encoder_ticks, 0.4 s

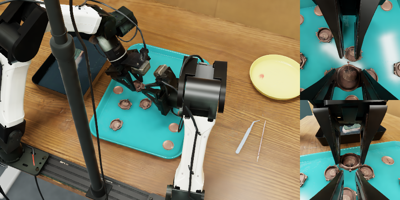R joints 12 114 37 39 -64 -32, 319 -22 68, 14 96 -25, 99 -15 -3, 14. L joints -22 113 77 -45 33 73, 326 15 74, -10 -56 -82, -99 16 1, 37. Camera -343 -303 999, 55 22 -81, 38 -93 0
2186,3346,2469,2496,1316,1678,14,1798,3338,2925,1532,2428,2876,37

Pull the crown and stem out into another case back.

2196,3358,2473,2519,1324,1691,14,1798,3338,2925,1532,2428,2876,25
